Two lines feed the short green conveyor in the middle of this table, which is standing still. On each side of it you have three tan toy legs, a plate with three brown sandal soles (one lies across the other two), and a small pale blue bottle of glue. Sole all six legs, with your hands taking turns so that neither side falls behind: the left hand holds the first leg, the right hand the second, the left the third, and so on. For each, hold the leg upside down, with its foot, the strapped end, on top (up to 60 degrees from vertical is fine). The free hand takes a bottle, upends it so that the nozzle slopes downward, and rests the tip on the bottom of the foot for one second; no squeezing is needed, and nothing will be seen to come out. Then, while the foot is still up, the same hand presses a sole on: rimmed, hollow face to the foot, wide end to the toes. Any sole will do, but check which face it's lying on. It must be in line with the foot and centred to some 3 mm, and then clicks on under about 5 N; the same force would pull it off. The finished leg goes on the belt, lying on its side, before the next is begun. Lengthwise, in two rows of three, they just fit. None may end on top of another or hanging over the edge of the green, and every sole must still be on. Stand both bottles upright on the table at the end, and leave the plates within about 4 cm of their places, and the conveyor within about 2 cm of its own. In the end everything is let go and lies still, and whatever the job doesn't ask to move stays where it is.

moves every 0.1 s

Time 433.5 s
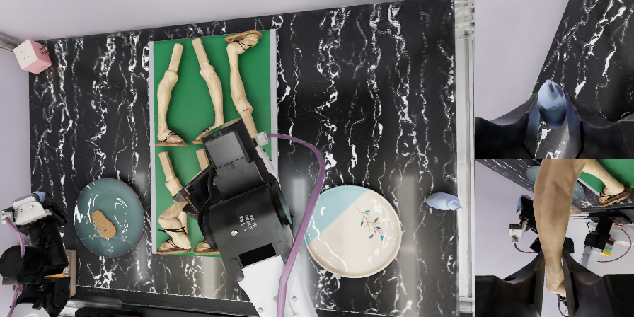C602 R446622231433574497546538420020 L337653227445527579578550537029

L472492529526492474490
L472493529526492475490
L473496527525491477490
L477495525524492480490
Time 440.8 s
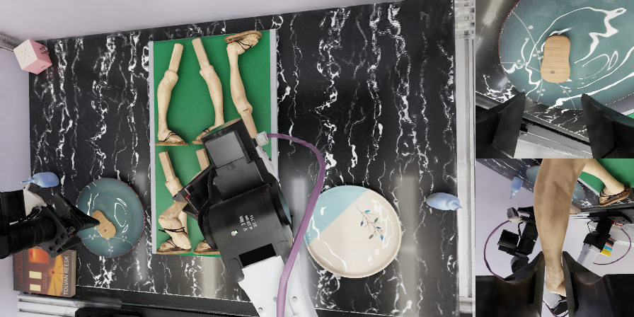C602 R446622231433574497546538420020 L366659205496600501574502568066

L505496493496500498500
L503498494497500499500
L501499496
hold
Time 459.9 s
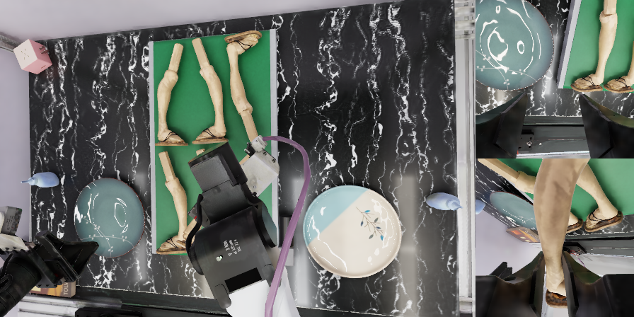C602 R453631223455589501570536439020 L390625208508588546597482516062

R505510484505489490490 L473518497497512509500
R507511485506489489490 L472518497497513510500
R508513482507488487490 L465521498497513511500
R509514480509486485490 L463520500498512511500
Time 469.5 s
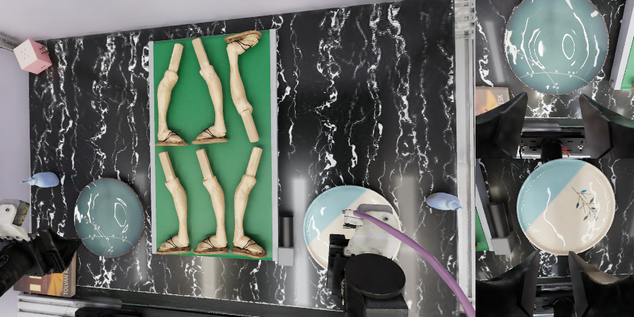C602 R519635207501592539600499498035 L373635207499592540600500501062

R499497503503497501500
R497498503502497501500
R497498503502497501500
R497498503502497501500
R497498503502497501500
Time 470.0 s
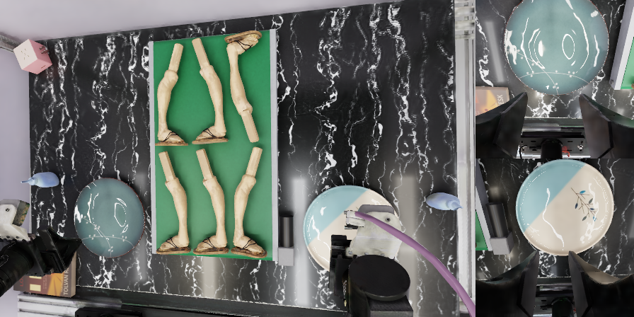C602 R519635207501592540600499499035 L373635207499592540600500501062

R497498503502498501500
R498498502
R499498501
hold
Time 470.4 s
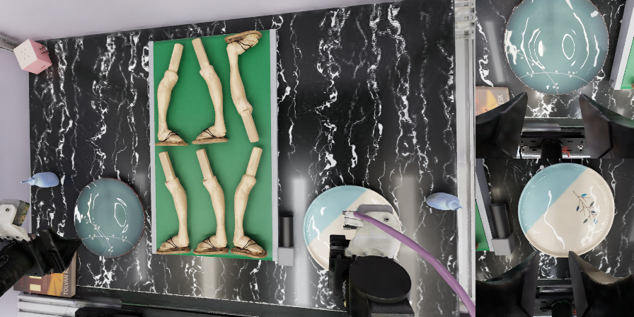C602 R519635208500591541600500500035 L373635207499592540600500501062

hold
hold
hold
hold
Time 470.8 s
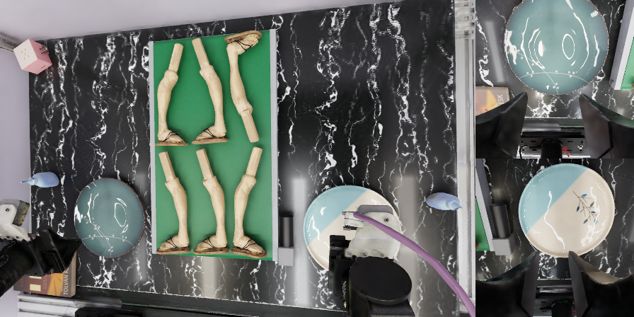C602 R519635208500591541600500501035 L373635207499592540600500501062

hold
hold
hold
hold
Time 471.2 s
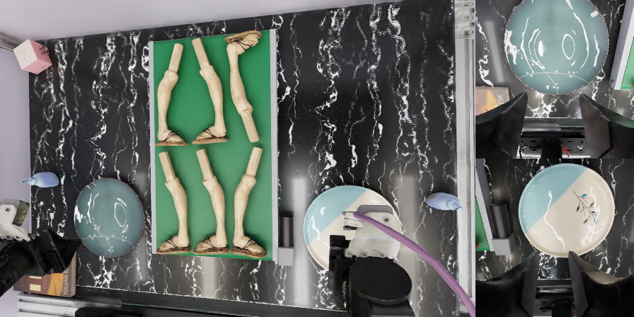C602 R519635208500591541600500501035 L373635207499592540600500501062

hold
hold
hold
hold
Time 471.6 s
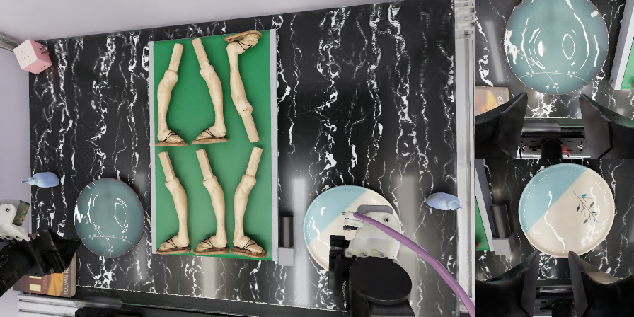C602 R519635208500591541600500501035 L373635207499592540600500501062

done
